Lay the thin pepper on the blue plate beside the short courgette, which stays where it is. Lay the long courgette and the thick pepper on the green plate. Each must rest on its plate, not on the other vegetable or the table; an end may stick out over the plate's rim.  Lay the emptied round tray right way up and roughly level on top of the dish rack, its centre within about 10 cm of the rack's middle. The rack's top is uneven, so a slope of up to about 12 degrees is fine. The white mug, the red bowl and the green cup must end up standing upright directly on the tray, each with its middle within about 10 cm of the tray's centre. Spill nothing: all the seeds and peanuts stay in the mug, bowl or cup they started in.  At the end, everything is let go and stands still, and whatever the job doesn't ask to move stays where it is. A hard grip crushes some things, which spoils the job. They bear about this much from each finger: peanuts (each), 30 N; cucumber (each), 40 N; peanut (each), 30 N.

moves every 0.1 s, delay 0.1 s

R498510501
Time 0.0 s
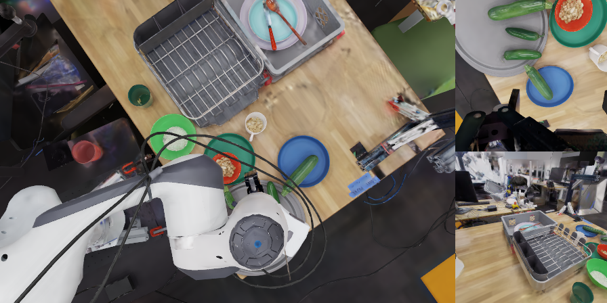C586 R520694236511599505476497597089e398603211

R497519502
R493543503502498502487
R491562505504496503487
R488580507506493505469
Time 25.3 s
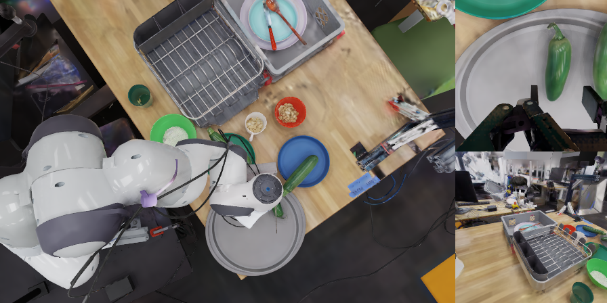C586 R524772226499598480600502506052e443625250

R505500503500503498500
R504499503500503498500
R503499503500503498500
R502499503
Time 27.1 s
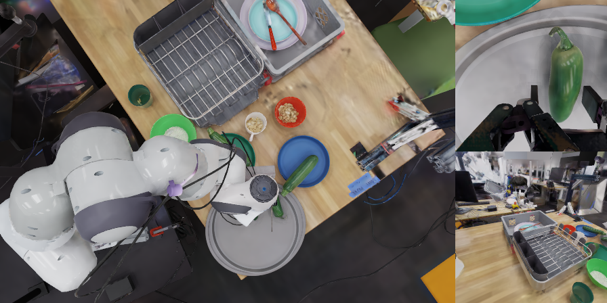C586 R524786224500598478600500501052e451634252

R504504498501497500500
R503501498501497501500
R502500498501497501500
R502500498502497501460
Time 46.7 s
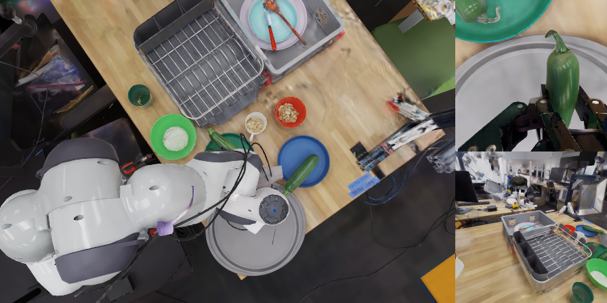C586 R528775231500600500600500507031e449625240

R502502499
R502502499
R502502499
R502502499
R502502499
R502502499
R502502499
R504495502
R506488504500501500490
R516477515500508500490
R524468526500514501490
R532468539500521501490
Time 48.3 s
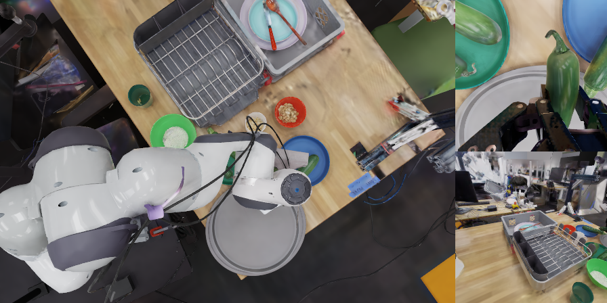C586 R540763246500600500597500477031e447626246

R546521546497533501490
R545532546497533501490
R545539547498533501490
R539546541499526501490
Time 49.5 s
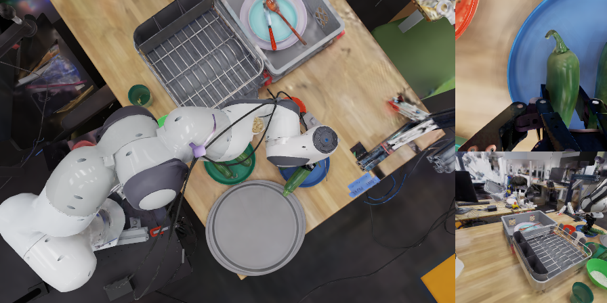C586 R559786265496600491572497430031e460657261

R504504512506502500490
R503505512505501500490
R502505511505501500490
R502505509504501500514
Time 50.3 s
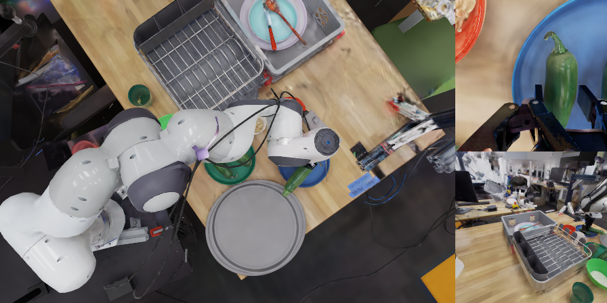C586 R560787268496600496570500428043e462658260

hold
hold
hold
hold
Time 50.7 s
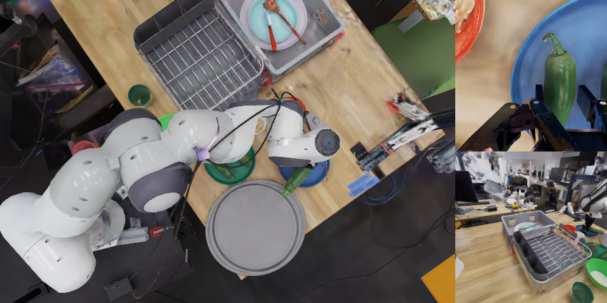C586 R560787268496600497570500429042e462658260

hold
R500490500
R500481500
R500463497500499499500
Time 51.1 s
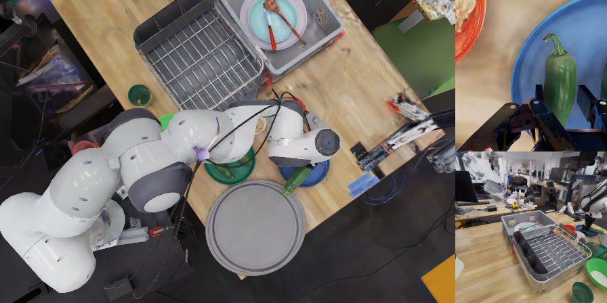C586 R561787269496600497571500429042e462658260

R499448494
R496442476503497496500
R490443459506495493500
R483455443510491488500
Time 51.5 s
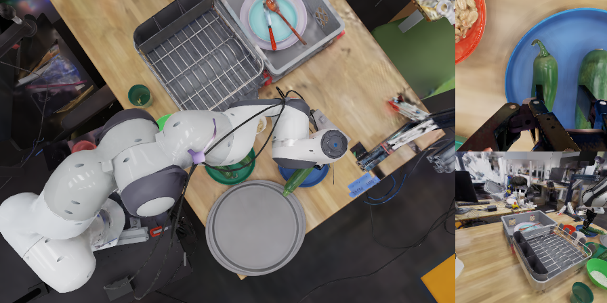C586 R565776267501600499572499431042e460652258

R478466437514489483500
R473476442515489481500
R470481450515489481500
R470482461513489482500
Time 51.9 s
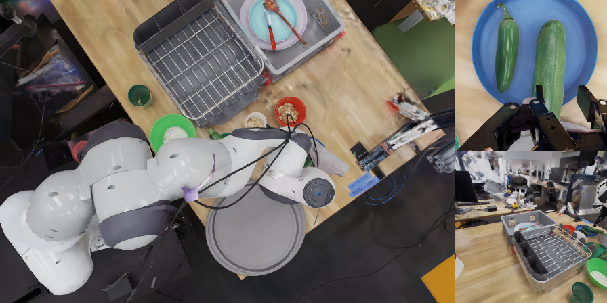C586 R566768249518598513578494438042e458639247

R473482467511490483500
R476483471509491483500
R478484473508492484500
R479487472507493484500
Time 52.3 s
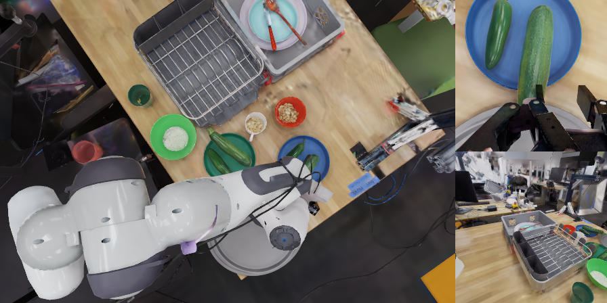C586 R562766238533590528582487444042e458631231

R480488471507493484500
R480489467507493483500
R480490467508492481500
R478490460509490477500
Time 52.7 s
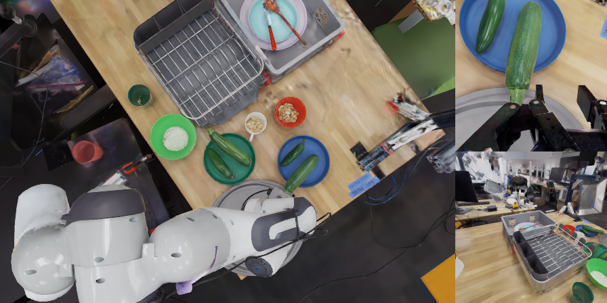C586 R559764228547580537582477447042e457628220

R476490455509490473500
R473491446508488469500
R470492441507488467500
R469495439504487465500
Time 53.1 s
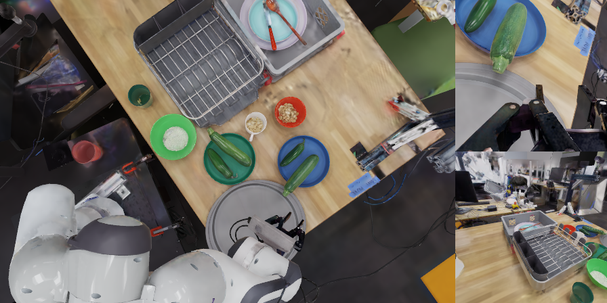C586 R556762214563559550578458453042e457628207

R469501441501487465500
R469508445498485466500
R468513449496482467500
R470517451494479469500
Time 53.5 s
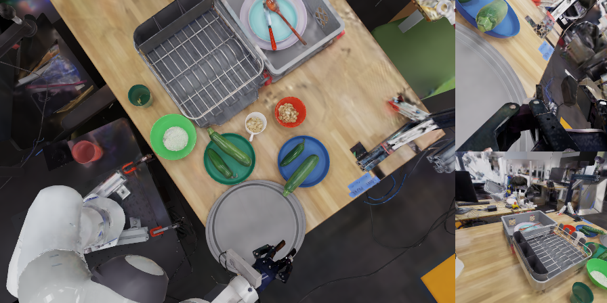C586 R550759193575531558559429461042e458634191

R472520451492477469500
R472525452491475470500
R472528453491473471500
R471534453491471473500
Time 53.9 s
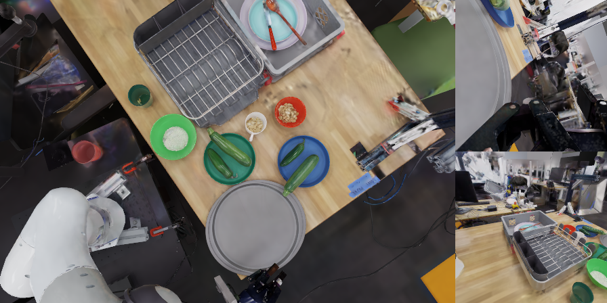C586 R542761175571511569535409478042e460649175

R470539453491470474500
R469548456492471478500
R469557459492473482500
R475562476494477488500
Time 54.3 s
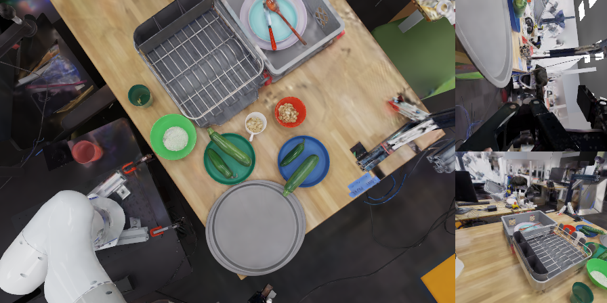C586 R536768158557501582510401494042e459672161

R481564491496481492500
R490552510497484496500
R496540523498487500500
R496525522499489502500
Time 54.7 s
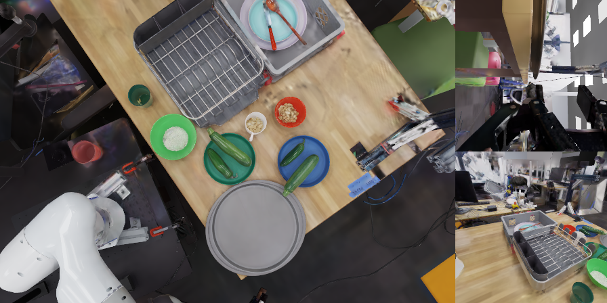C586 R532782152548498588498400499042e454695155

R495514516498491503500
R492509510498492504500
R490507507498493505500
R489507507499494505500
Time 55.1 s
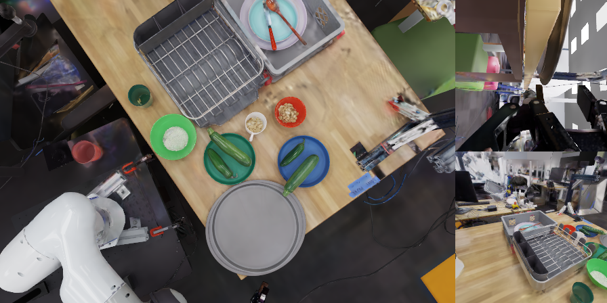C586 R534785155545497589496400499042e454701156

R488508508500494506500
R490507507500495505500
R494505505500497504500
R497502503500498503500
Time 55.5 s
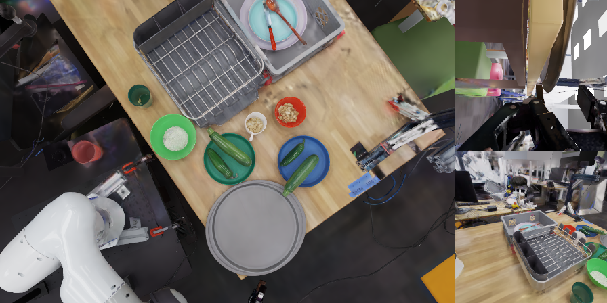C586 R532787156541499591498400500042e454701157

hold
hold
hold
hold
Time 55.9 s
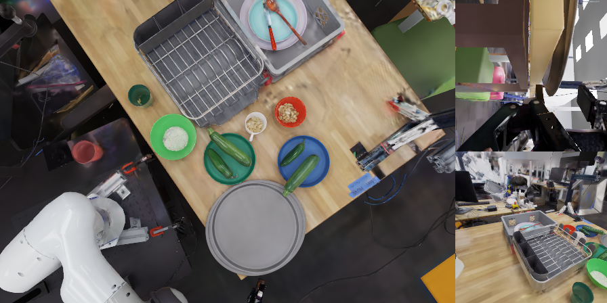C586 R531787157540500592500400500042e454701157

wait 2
R503499505
R506498511
R511498522
R516497532
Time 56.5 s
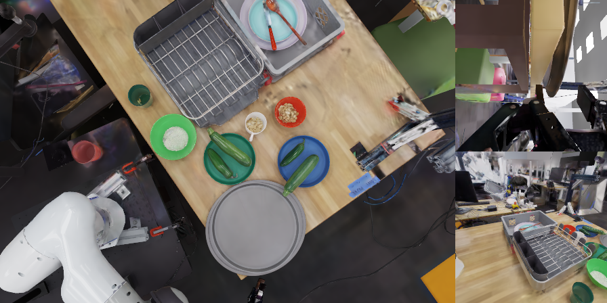C586 R532788158539500592500400500042e455701158

R517497533
R518497530500503499500
R515496521499505499500
R512496514499506498500
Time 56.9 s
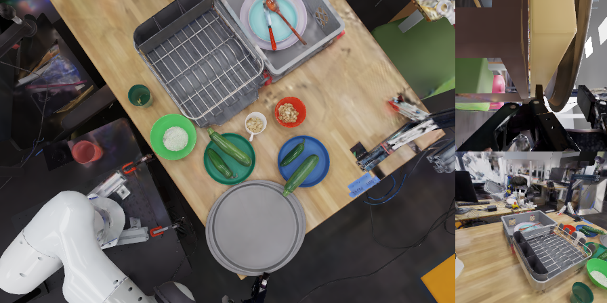C586 R535788168535500594502400499042e458699161

R509496506499506498500
R507497502499506498500
R507497500499506498500
R507498500499506498500
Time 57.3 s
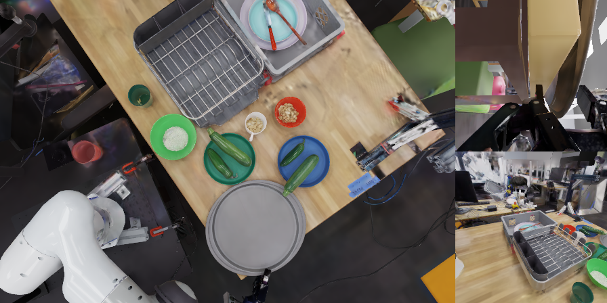C586 R536787170535500594503400499042e460698162

R507498501499506497460
R506498502499505498460
R502499502500503499461
R500500502500502500471
